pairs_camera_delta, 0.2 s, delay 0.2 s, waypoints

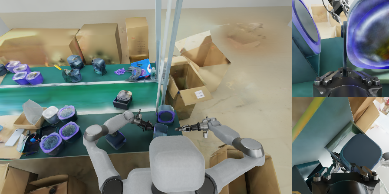R 256 274 1132, -97 16 20, -20 5 -98, 30. L 101 299 1211, 85 46 26, -20 74 -64, 7. Camera 1137, 0 -65 -76

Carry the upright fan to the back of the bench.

R: position x=+0 y=+0 z=+0 rotation rx=+0.5 ry=+0.1 rz=-0.4 grip=+1 | L: position x=+1 y=-3 z=-3 rotation rx=-0.2 ry=+0.0 rz=-0.2 grip=-7
